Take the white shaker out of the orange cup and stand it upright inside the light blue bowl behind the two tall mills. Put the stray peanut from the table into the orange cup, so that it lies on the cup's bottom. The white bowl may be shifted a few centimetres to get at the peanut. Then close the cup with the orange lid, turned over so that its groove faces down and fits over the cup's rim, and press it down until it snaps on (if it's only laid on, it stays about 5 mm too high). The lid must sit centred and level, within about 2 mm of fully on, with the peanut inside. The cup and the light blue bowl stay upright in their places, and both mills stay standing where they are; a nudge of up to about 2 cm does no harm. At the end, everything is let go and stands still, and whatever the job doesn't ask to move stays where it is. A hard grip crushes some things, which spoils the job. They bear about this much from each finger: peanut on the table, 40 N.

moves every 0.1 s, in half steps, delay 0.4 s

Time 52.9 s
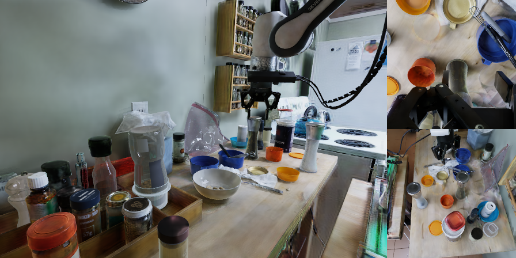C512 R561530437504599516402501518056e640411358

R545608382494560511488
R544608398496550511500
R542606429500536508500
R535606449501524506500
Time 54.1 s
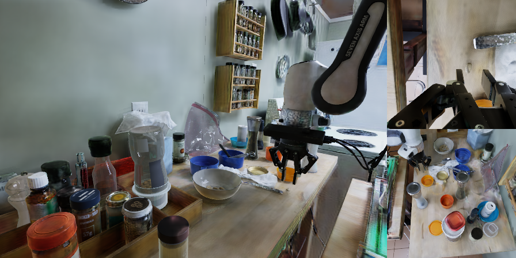C512 R576571395501600500424501565029e631412364

R496502501502506502500
hold
hold
hold
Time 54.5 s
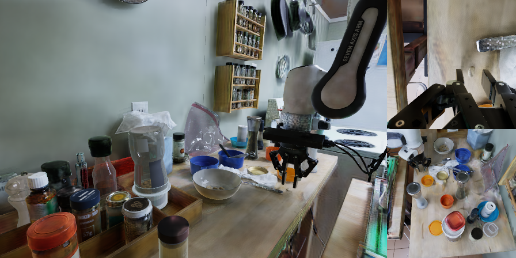C512 R576573395500600499425501566029e628412366

hold
hold
hold
hold
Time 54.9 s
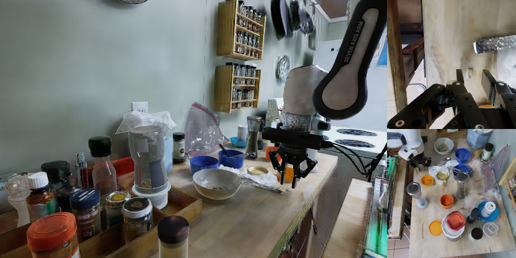C512 R575573395500600500427500568029e628412367

R502506500
R500512498
R500516498
R502518498
R502516498
